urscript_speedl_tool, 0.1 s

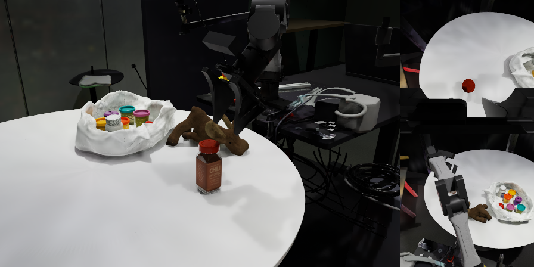R 59 268 721, -59 74 -33, -50 -1 86, 73. Camera 414, 0 37 93, 100 0 0

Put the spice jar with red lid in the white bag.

speedl(in_tool([0.005, -0.006, 0.009, 0.00, 0.00, 0.00]), a=5)
rq_move(0)
